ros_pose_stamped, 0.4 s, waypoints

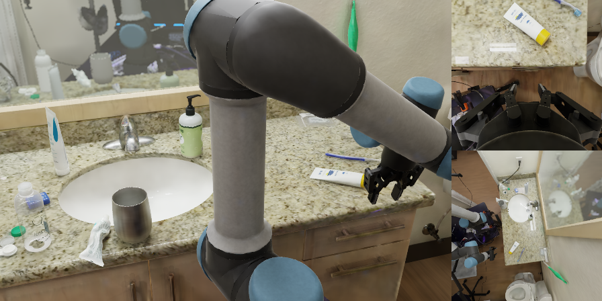R 464 51 80, 10 18 -98, 85 -53 -1, 51. Camera -489 -312 733, 65 58 -49, 67 -74 0
pose: {position: {x: 0.4638, y: 0.0512, z: 0.0804}, orientation: {x: -0.871, y: -0.481, z: -0.087, w: 0.053}}
gripper: {position: 0.0507}

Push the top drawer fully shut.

pose: {position: {x: 0.4607, y: 0.0514, z: 0.0997}, orientation: {x: -0.873, y: -0.481, z: -0.075, w: 0.042}}
gripper: {position: 0.0846}
